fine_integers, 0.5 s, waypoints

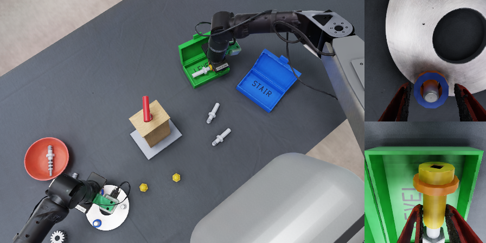R 510 -308 37, 0 2 -100, -98 21 0, 19. L 411 255 29, 1 0 -100, -38 93 0, 47. Camera 222 61 919, 21 -17 -96, -63 -77 0
50977,-30784,3696,-19680,24302,166,1923,41065,25518,2947,-6048,30770,4,4685

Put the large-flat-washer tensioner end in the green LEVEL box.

50852,-30633,2825,-19590,24332,131,3423,41117,25347,2308,-6152,30770,6,2038
